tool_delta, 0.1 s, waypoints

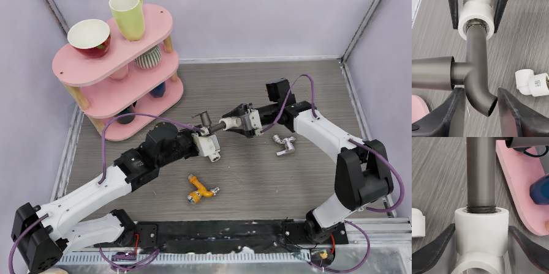R 47 762 468, -96 26 -11, -26 -64 73, 37. L -27 725 406, 74 36 57, 32 55 -77, 25. Camera 955, -3 88 48, 100 3 0

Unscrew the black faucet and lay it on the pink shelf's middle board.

R500500500500499500463 L503503499499500438475
